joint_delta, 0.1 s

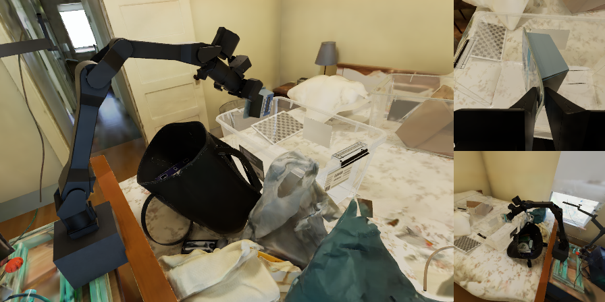R joints 5 117 105 -29 0 0, 573 50 399, 75 7 -66, 9 -100 0, 6. Camera 122 -563 653, 42 74 -52, 85 -53 -7

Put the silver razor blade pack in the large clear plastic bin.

R472629596533501501494
